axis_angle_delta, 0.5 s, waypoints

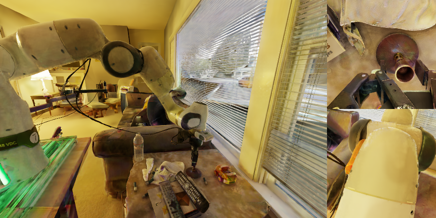R 691 116 87, -3 1 -100, 42 91 -1, 49. Camera 346 -469 579, 26 93 -27, 96 -26 2

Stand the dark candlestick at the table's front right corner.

position: 0.7 0.0 -0.6; rotation: -0.40 -0.92 0.01 1.4; gripper: 4.3
